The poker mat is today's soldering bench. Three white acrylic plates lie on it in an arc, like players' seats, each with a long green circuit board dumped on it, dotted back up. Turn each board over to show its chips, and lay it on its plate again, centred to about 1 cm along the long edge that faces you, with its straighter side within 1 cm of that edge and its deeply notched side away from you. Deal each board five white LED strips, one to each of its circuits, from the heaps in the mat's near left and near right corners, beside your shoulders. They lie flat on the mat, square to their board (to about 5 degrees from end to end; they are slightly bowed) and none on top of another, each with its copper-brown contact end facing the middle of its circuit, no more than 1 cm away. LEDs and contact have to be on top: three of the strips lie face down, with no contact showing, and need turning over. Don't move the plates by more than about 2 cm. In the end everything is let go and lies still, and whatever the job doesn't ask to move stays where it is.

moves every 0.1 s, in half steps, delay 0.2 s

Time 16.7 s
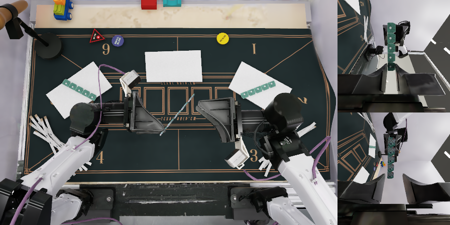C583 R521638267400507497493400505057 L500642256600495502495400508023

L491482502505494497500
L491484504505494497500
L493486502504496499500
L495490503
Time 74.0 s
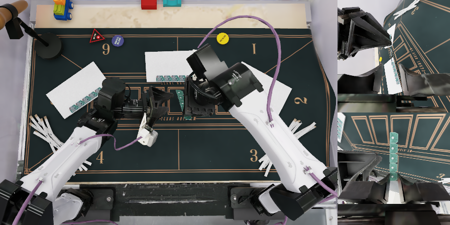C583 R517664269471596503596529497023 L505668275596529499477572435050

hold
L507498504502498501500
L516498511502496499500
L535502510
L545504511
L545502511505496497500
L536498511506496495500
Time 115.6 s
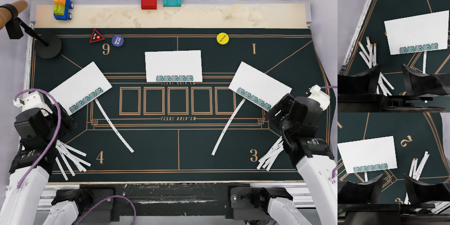C583 R605688269542576551578499437065 L406691261470580552587501549065

R513516448496496507500 L484498468505514497500
R514520444496498507500 L478498460505508497500
R516518446496500507500 L479496467505508497500
R509516457498498508500 L486494475505510497500
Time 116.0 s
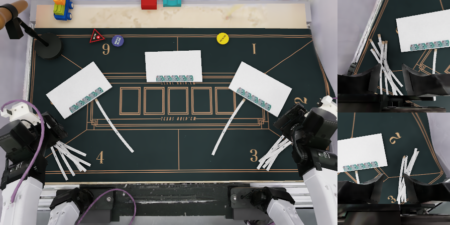C583 R610687263543576549577498436065 L400690255469579552587502549065

R499516468498496508500 L497498489506510495500
R498518472500498506500 L501500490507506496500
R496516478500500506500 L502498494507504496500
R500516477502502507500 L496496493509500496500
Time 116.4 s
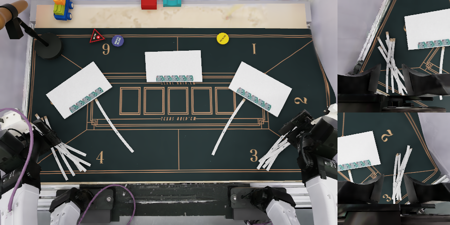C583 R614687256544577547575498434065 L395689250468579552587503549065

R502514480503504505500 L493494494509498498500
R502514480505504506500 L493494494509498498500
R500514479505502506500 L493494494509498498500
R499514481505502506500 L497496497509500496500
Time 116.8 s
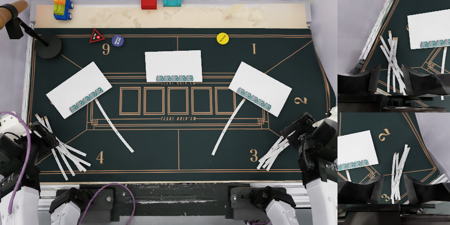C583 R615687255545577546574498433065 L393689248467579552586503551065

R496512486503500505500 L500498500507502496500
R492514491502498507500 L507498504507504496500
R492516491502498507500 L508498507507504496500
R492514493502498507500 L508498507507504496500
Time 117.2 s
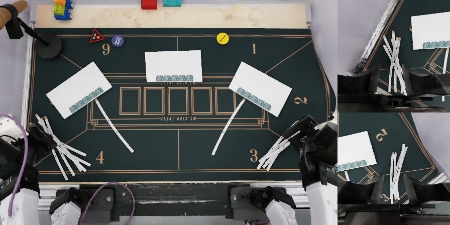C583 R616687253546576546573498431065 L392688246465578552585503553065

R492514491502498507500 L507498506507504496500
R492512493 L507498506507504496500
R494506498 L503496505505502497500
R497500503 L501496504
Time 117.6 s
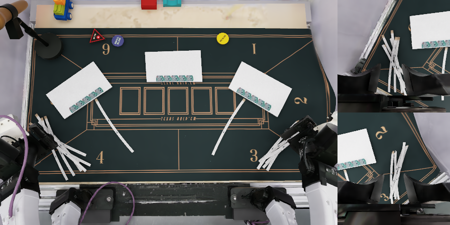C583 R616688252544577546573499432065 L392689246466578553585501552065

R501498504 L499496504
R503498503 L497496503
R503498503 L495498503
R503498503 L495498503
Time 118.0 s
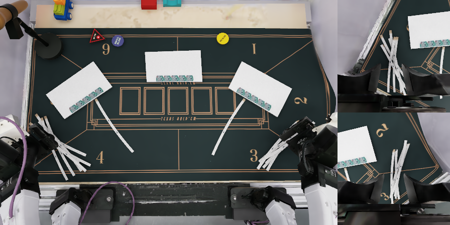C583 R615689252542578547574501432065 L393689247468578554586499551065

L495498503
L498498501
hold
hold
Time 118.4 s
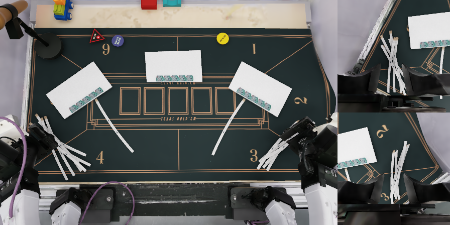C583 R615688252543577547573501432065 L393688247468577555586499551065

hold
R503502505503504497494 L500500500501506502494
R507502512507506496494 L500502500503512505494
R508510517510508495488 L505510491505516506488
R509518519512510495488 L509518482507520506488
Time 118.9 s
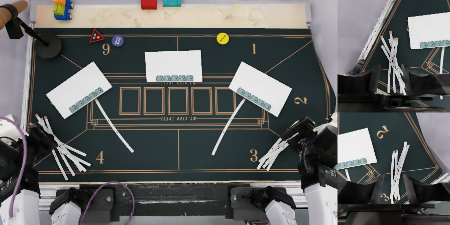C583 R615688252543576548573501432061 L393688247468577555586500551062

R505532518509510496488 L512526474505522506488
R499540516504510499488 L510528474505522506488
R500526515504508499488 L508520486503518503488
R500522513502506501488 L509524490502514501488
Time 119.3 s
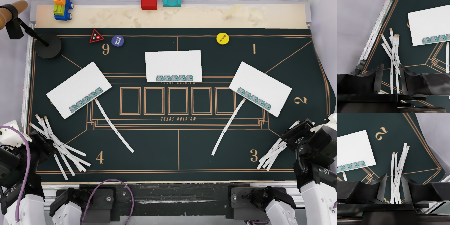C583 R616692253546574549572502431047 L393691244469575558589501546048

R502520509500506500488 L507524496501510498488
R500522506498504501488 L506524495499506496488
R498522501495504503489 L506526495498504493488
R496516501498504501494 L505524497496502493493
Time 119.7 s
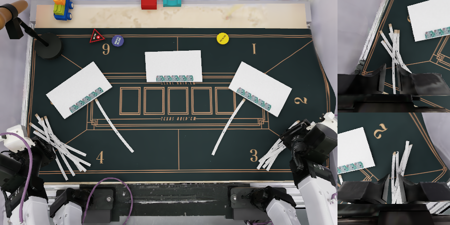C583 R616697254546575548571501430028 L393694241471574560591503541029

R498510501 L507520498498502493500
R498510501 L509518498
R498510501 L509516498
R498512501 L509518498
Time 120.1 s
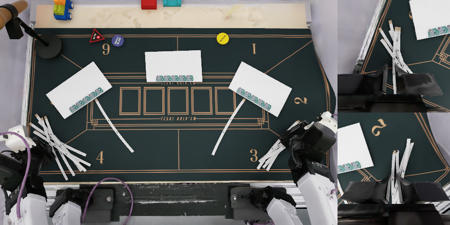C583 R616699254545576546571501430020 L392696241472576559591502541021

R498514501 L509518498
R496512501 L509518498
R496512499 L509518498
R496510499499504502500 L511516497
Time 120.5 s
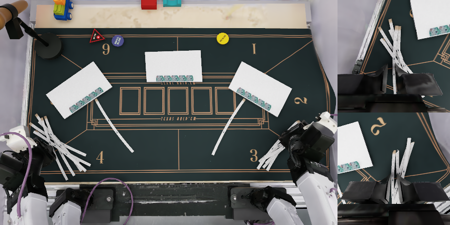C583 R616700254545576546571501430020 L392698240472576559591502541021

R497510497 L512516495497502495500
R496508499 L511512497497502495500
R497508497 L511510497
R497506497 L511510497
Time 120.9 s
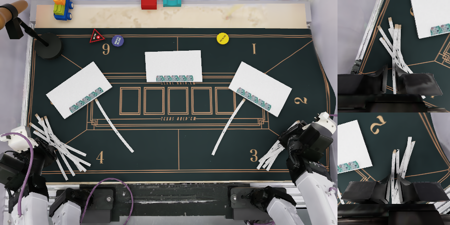C583 R616701254545576546571501430020 L393699240472576559591502541021

R497506497 L509510498
R497506497 L509510496
R497506497 L509510496
R497506497 L509508498
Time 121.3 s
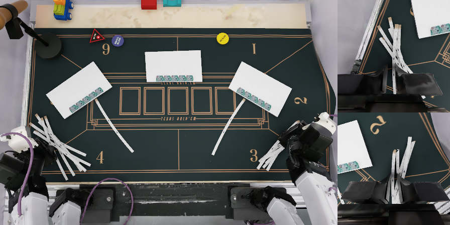C583 R616701254545576546571501429020 L393699240472576559591501541021

R499504498 L509506498
R499504498 L509506498
R499502498 L509506498
L509506498
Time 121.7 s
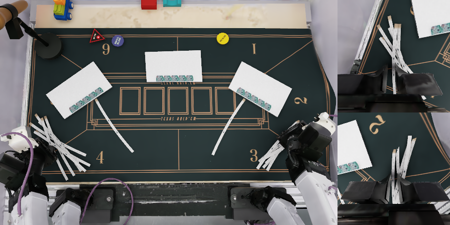C583 R616702254546576546570501428020 L393700240472576558591501541021

L507506498
L507506498
L505506497
L507504498
L505504497
L505504497
L505504497
L505504497
L505504497
L505504497
R499502498498498501494 L507506498
R499502498498498501494 L509506498
R498502499498498501490 L511508499497502495500
R496502501499498502492 L511508499497502495500
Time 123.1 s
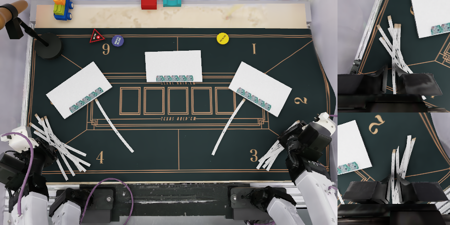C583 R616702254547576545569500428017 L393700240472576559591501541020

R495500503499496502493 L510508501
R495500503499496502495 L510504501
R494496505501496502495 L510504501
R496494507503498503495 L510504501
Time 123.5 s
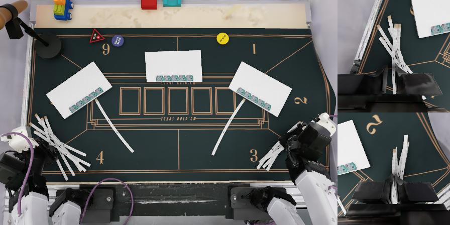C583 R617702253548576544568499427006 L393700240472576559591501541020

R496486507504498501504 L510504501
R498478508506500502500 L510504501
R496462507504502501500 L510504501
R493450504504504501500 L510504501
